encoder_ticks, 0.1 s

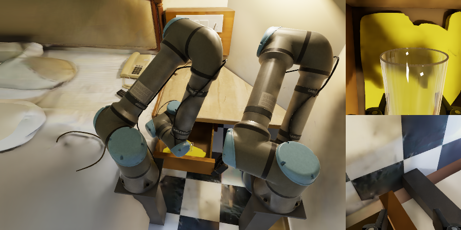R joints 72 -23 148 -179 -63 76, 178 -43 -140, -38 58 -72, -87 5 50, 60. L joints 46 -32 149 -209 -94 -134, 295 133 -121, 0 -4 -100, 100 0 0, 61. Camera -338 3 851, 65 17 -74, 16 -98 -8
2863,1787,3733,15,1330,2912,60,2570,1683,3742,-330,984,521,61

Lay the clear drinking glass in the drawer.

2863,1787,3733,15,1330,2912,60,2570,1702,3735,-343,983,521,21
